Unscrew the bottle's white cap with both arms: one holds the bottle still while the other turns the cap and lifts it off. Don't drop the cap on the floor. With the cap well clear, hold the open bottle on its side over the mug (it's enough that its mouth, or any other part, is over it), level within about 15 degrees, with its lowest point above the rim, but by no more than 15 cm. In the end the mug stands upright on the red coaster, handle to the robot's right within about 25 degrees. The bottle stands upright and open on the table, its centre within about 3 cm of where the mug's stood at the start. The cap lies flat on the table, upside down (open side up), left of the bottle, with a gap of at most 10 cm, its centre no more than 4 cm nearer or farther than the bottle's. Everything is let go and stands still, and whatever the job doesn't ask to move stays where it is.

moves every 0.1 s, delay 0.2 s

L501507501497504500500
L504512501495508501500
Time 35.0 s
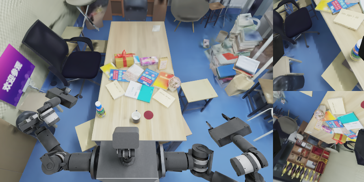C555 R607699338498562579413538468086e627699234 L385716397503566575588534467086e346721350

L506524501491514500500
L508534502488519499500e481521485
L509539500488522497500e479525482
L510541498488524496500
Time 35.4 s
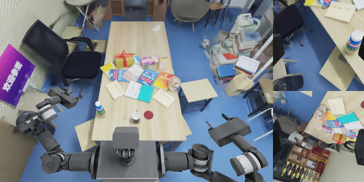C555 R607699338498562579413538468086e627699234 L388727398516575564579529446086e343727348

L511542497488524493500
L511540496490524491500
L511540496492523488500
L512541496494522485500
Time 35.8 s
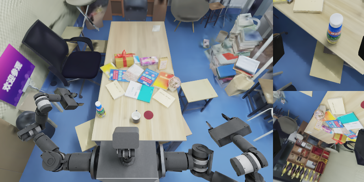C555 R607699338498562579413538468086e627699234 L392746397542582538555510417086e337740341

L511541498497519482500
L510542499498517480500
L508542501501512479500
L507545503503508478500
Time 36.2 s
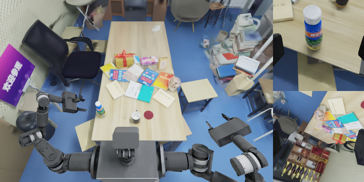C555 R607699338498562579413538468086e627699234 L397765396570569516527494404086e335754332

L503545505505503479500
L498547507506498481500
L495546506507495485500
L491544505506492489500
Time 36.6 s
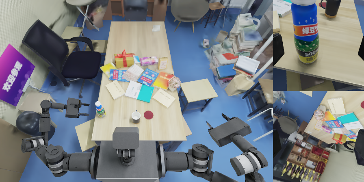C555 R607699338498562579413538468086e627699234 L398786397589544514518495402086e336767321

L491531503505493493500
L493520502503495496500
L496508502502497498500
L499497503
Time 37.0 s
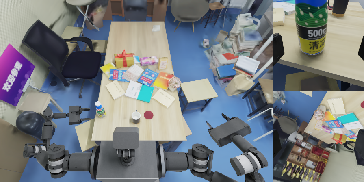C555 R607699338498562579413538468086e627699234 L395802398591533525527498404086e337774313

L499495503
L499496503
L499496503
L499496503
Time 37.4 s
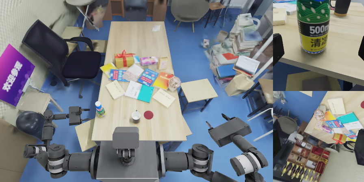C555 R607699338498562579413538468086e627699234 L395803398591532525527498404086e338775312

L500497502
L500498501
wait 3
L508502506
L516503511
L531507516
